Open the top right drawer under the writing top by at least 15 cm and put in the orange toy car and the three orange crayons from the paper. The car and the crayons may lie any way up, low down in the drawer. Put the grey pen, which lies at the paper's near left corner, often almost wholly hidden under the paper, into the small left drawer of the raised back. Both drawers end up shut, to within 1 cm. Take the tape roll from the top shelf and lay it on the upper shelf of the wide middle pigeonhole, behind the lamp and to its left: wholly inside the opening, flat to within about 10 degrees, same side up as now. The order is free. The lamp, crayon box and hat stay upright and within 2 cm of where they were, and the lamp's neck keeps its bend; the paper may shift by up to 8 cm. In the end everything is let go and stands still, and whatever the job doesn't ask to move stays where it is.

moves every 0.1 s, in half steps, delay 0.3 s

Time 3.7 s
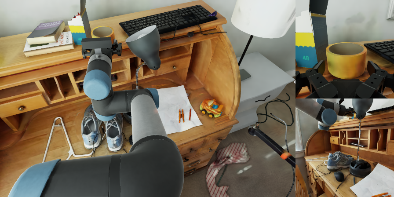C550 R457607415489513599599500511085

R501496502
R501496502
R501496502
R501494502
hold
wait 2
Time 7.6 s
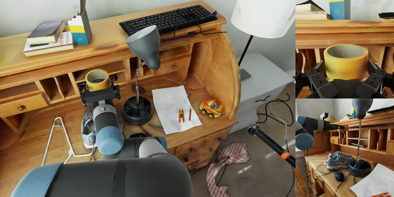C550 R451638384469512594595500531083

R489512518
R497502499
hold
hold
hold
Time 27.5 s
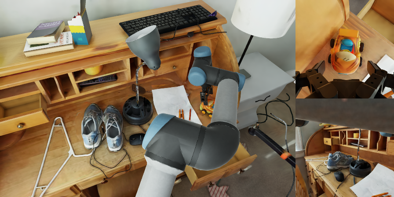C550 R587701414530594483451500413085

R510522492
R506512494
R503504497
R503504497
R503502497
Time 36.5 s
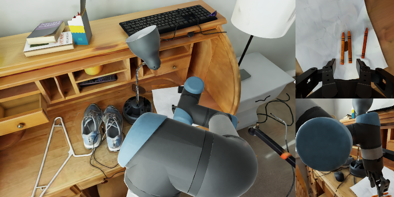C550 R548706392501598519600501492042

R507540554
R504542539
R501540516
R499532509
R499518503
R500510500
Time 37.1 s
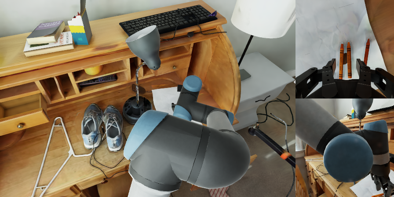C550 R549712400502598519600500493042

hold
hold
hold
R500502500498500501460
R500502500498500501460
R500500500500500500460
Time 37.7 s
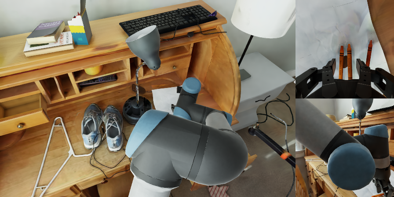C550 R549715401502598519600500493042

R500500500500500500472
R500500500500500500485
R500500500500500500485
R500500500500500500485
hold
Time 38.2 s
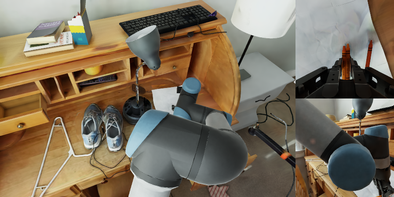C550 R549715401502598519600500493015

hold
hold
hold
R501484497
R502468493
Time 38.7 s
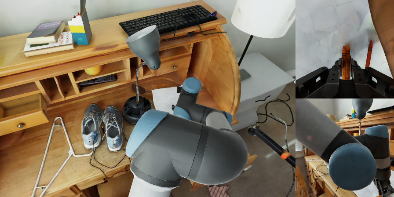C550 R549715401502598519600500493015

R504456492
R504456492
R503470495
R501484497
R502494499
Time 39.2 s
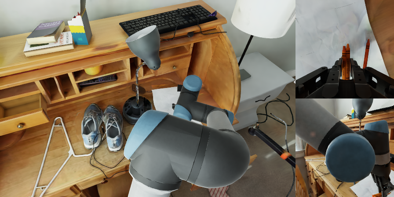C550 R549711400502598518600500493015

R502494499
R502494499
R502496499
hold
hold
hold
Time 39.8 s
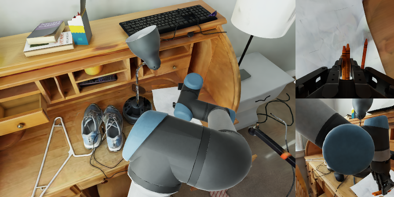C550 R550708399502598519600500493015

R510500467501496497490
R519500435501492496490
R533498395499486492490
R538496378498484488490
R544496366500482487490
R543496366500484487490
R543498368501482489490
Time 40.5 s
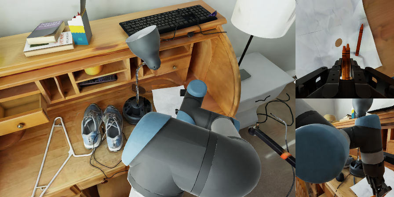C550 R553708386504598518600497498015

R542502371500482487490
R542528396500480494490
R539552420499478498490
R536592457499474509490
R532618477500472513490
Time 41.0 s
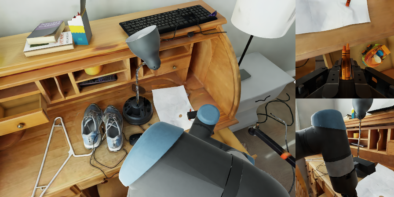C550 R563708356510598519598488513015

R531632498499478515490
R531626505499482511490
R533618512499490509490
R535614516498492507490
R531600517497496505490
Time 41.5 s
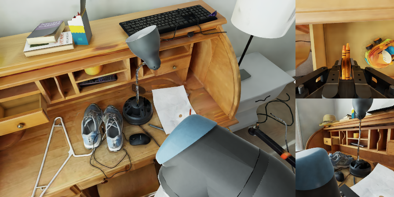C550 R570730348499598520595495531015

R526588515497496505490
R515552508
R508526506
R503506501500500500514
R503506503500500500513
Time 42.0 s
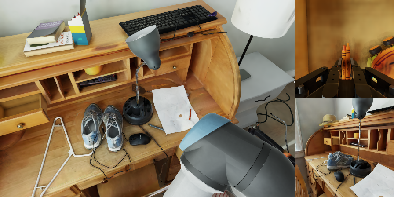C550 R577752351493598518593500536015

R501504502500500500513
R501504502500500500507
R500504500
hold
hold
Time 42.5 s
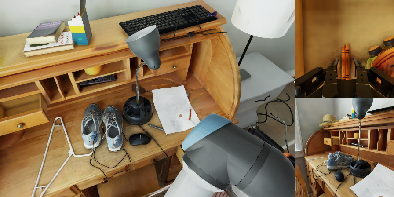C550 R577754351493598518593501536028

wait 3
R493470498503502497500
R485438494504504494500
R475398489506508492500
R470378487508510491500
R464366493507514489500
R463366502507516489500
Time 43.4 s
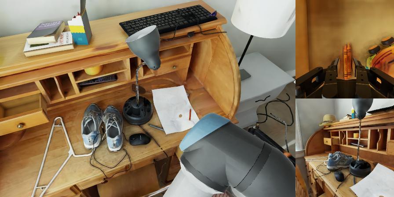C550 R576748350495598519594498534028

R457372522503520489500
R452378534503524489500
R455402563499530492500
R463422579499532498500
R475454609498532507500
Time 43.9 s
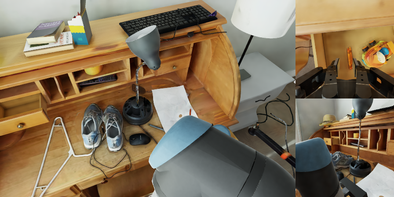C550 R568720351505597523597489522028

R481474622498532513500
R487490633499532515500
R487492633499532515500
R488494611500526513495
R488496592499522511495
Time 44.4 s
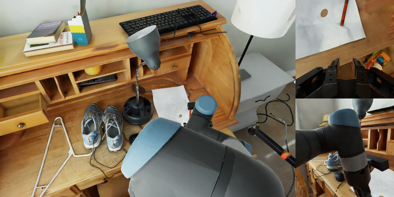C550 R561707373509598521600492497028

R492498547498512507495
R494500521499506503500
hold
hold
hold
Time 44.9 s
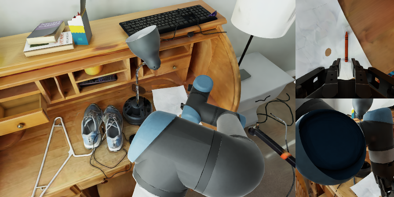C550 R559705394504598519598500480023

hold
R505514522
R510528545
R512540551
R510542537
R504538518
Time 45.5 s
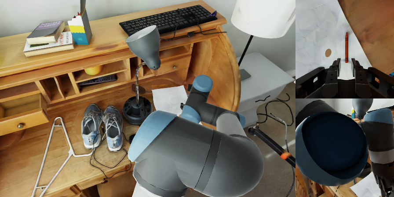C550 R560707396504598519598500480023

R502532508
R498518501
R500510500
hold
hold
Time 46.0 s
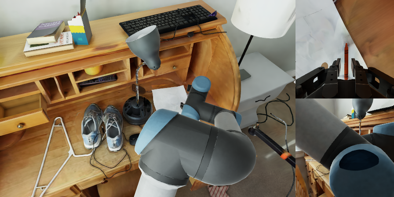C550 R561715402504598519598500480023

hold
hold
hold
hold
hold
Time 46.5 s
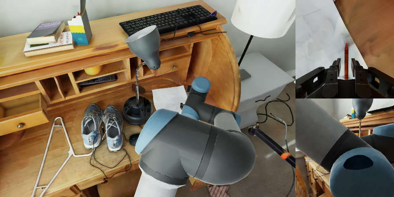C550 R561715402504598519598500480023

R500500500498500501477
R500500500498500501477
R500500500500500500478
R500500500500500500491
R500500500500500500493
R499500498498500501493
R499500498500500500493
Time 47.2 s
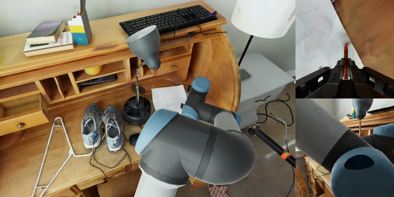C550 R561715402504598519598500480008

hold
hold
hold
hold
R501484496
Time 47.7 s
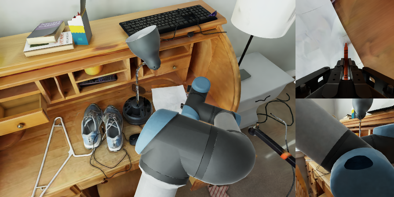C550 R561715402504598519598500480008

R502470493
R503458491
R504454492
R503468495
R501482497
R502492499
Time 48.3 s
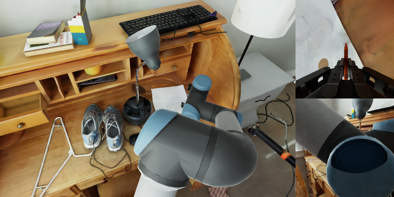C550 R562711401504598518598500480008

R502492499
R503492501
R501494502
R501496502
hold
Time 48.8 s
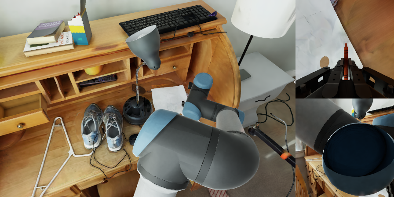C550 R562709400504598518598500480008

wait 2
R502498468499494498493
R504496436499488496493
R509496392499482492493
R510496375498478488493
R508498358498476486493
R509498360498474488493
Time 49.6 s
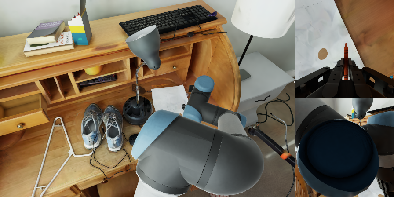C550 R562708393504598518599498485008

R510502362499474490493
R511506366499474490493
R513530393500474494493
R517552417499472498493
R523590455500470506493
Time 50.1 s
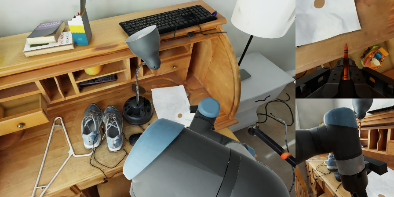C550 R564707362510598518599489504008

R524616471498468513493
R524634490499474515493
R520630496498478513493
R516622503497486509493
R514620504496490508493
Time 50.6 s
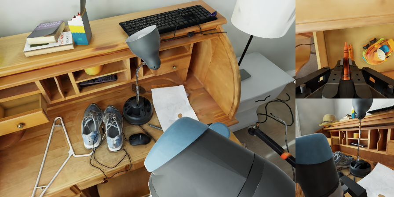C550 R569724348503598520596492527008

R511604507497496505493
R508592506497496505493
R503554503
R502528499
R499508498500500500514
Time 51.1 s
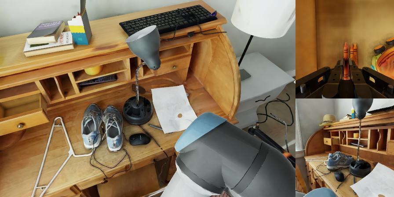C550 R572749349494598518593499536008

R499508498500500500511
R499508498500500500511
R499504498
hold
hold
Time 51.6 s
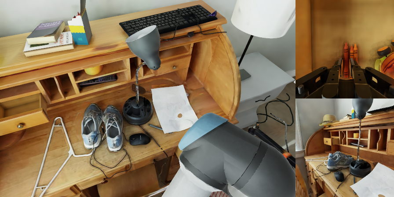C550 R573754349493598518593500536018

hold
R502468493503500501500
R506436485504500501500
R512394477509500501500
R515376474511500501500
R521372462513500500500
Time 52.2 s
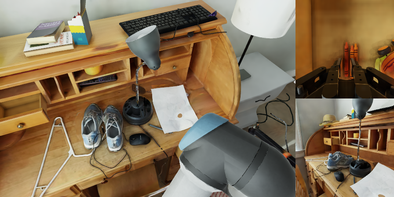C550 R573751349493598518593500536019

R525380454511500501500
R540414430514500504500
R550440414515500506500
R559480397515500508500
R559496399515500508500
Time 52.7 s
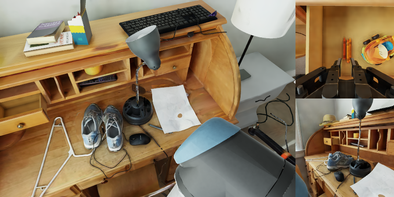C550 R578726341492596526593498536019

R550532421514500510500
R539554445515500508500
R525576475513500506500
R517582486511500507500
R503560510506500504500
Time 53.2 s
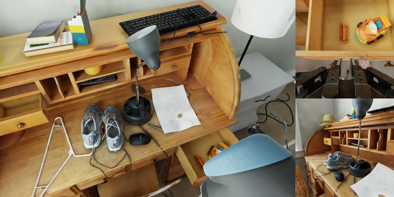C550 R590725321486592538593499536019

R497536522505500503500
R494510521
R499506509
hold
hold
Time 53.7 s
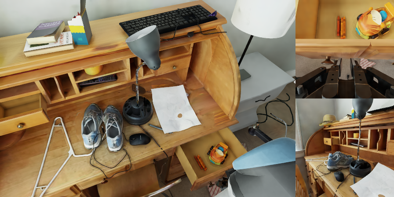C550 R592738320483588544593500536019

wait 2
R495498512
R491498524
R487500538
R485500543
R476500562
R467500580
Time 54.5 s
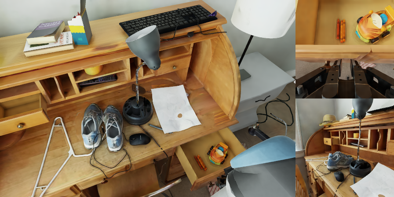C550 R591738323483588544593500536019

R463500594
R462500597
R463500594
R461502595
R467502585
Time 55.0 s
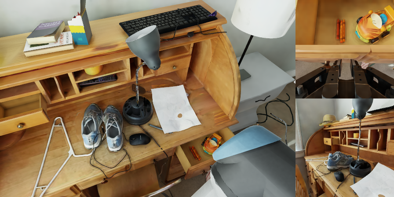C550 R585738339483588544593500536019

R470500575
R476500556
R479500547
R485502537
R486502534
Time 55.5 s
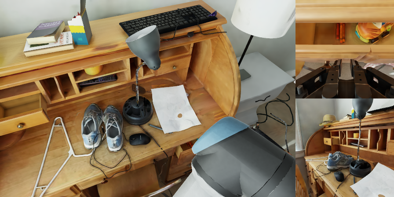C550 R578738358483588544593500536019

R488502527
R488500523
R494500513
R496502506
hold
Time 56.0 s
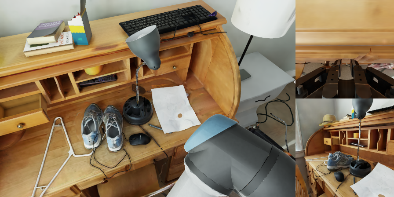C550 R575738366483588544593500536019

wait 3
R498480475
R500462448498498501500
R483430440498488501500
R469410456499480498500
R444386476499468498500
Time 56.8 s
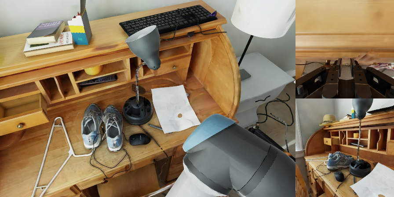C550 R574737365483588544593500536019

R432378486499464498500
R410394508497458499500
R396414523499458498500
R381450547499458496500
R376470559499460496500
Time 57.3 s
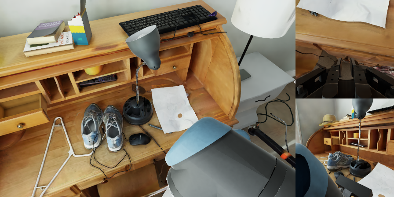C550 R564715358475589538584500554019

R371486569499460496500
R373490569497460499500
R374492571497462499500
R376494570497462499500
R393494558499468498500
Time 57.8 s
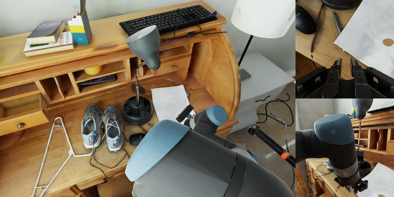C550 R536706369466590527562500578019

R412496548499472498500
R453498524499486498500
R480500511500494500500
hold
hold
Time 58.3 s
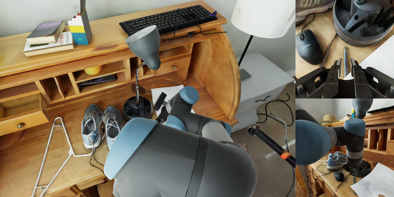C550 R512704383461591517541500591019

hold
hold
R489522504
R473542509499498498500
R473554507
R482550504
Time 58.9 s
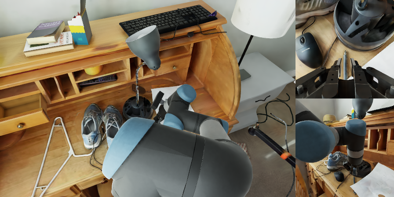C550 R511705383461590517539500592019

R494536502
R496528501
R499514498
R499508498
hold
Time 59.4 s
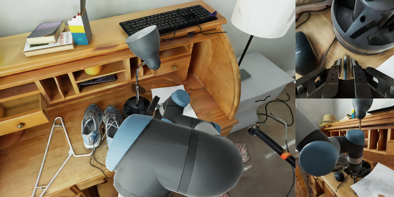C550 R507714385461591516539500592019

hold
hold
R500502500500500500481
R500502500500500500481
R500502500500500500482
R499502498498500501491
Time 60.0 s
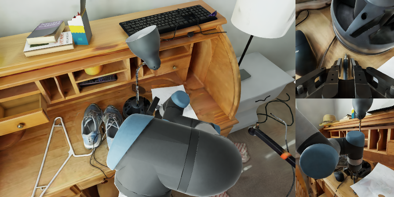C550 R507715385461591516539500592019

R499502498498500501491
R499502498500500500491
R500502500
hold
hold
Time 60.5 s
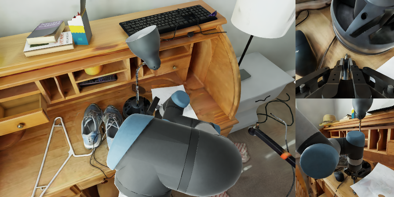C550 R507716385461591516539500592009

hold
R496484493
R494464487
R493450484
R494448487
R496466493
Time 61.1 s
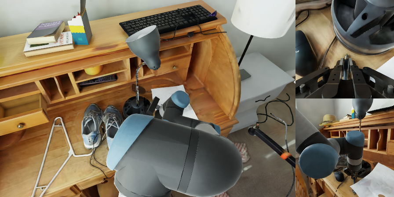C550 R507714384461591516539500592009

R497482497
R499494498
R500494500
R501494502
R501494502
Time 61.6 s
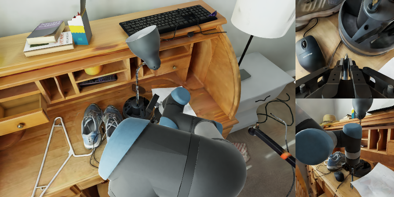C550 R506708382461591516539500592009

R501494502
R501496502
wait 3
R489478474
R481458447
R463424424502502508491
R451406419504504511491
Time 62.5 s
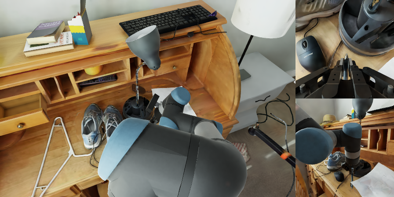C550 R506707381461591516539500592009

R434382433509506520491
R426372448512508523491
R417366464513508527491
R414368467513508527491
R400380470517502526491
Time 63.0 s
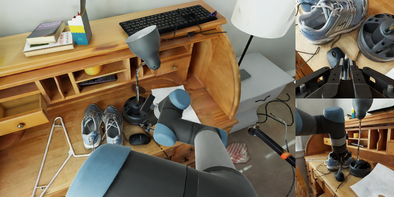C550 R496687367455587521541500591009

R387390470521498527491
R369410471526490523491
R361422474530488520491
R351446475534482514491
R347458476535478512491
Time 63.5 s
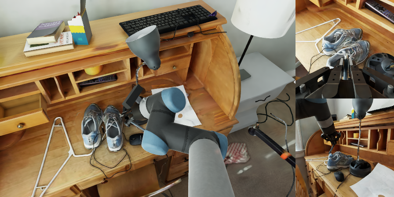C550 R474659360439572533543496590009

R341468478537474509491
R341472478535474510491
R341476478535476510491
R342474480537476509491
R342472480537476509491
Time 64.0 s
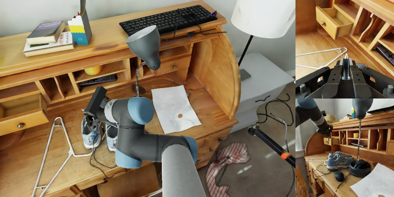C550 R440646355426554540530474592009

R342472480537474509491
R342474480537474509491
R343474482537474509491
R342478486534476508491
R341480491534478508491
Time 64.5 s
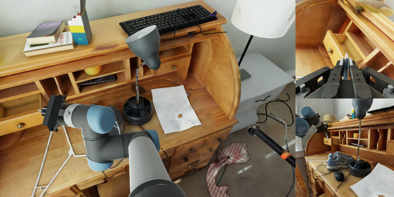C550 R404639350415537538516450585009

R351500515523484505491
R360516535514490504491
R391534552498500501491
R412540552491506497491
R455544548479514494491
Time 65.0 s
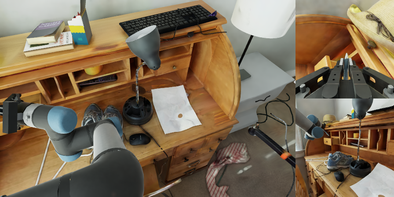C550 R369634350408523530506431572009

R476544542474518492491
R497544537472520490491
R499544536472520490491
R501544535470520491491
R500544534470522493491
